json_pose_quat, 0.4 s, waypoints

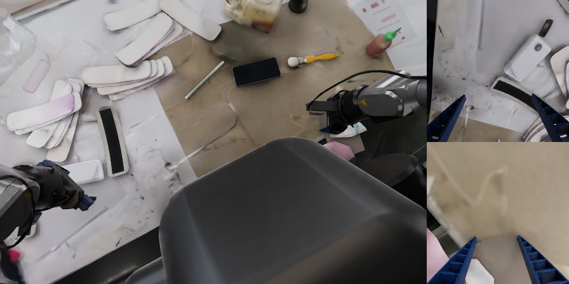R 167 -448 13, 8 14 -99, 85 -52 -1, 64. L 308 307 171, 0 0 -100, 93 37 0, 100. Camera 138 -11 905, 15 -8 -99, -46 -89 0
{"right": {"position": [0.167, -0.448, 0.013], "rotation": [0.041, -0.870, -0.486, -0.068], "gripper": 0.064}, "left": {"position": [0.308, 0.307, 0.171], "rotation": [0.002, -0.560, -0.828, -0.001], "gripper": 0.100}}

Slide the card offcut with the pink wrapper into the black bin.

{"right": {"position": [0.145, -0.489, 0.013], "rotation": [0.038, -0.884, -0.461, -0.069]}}
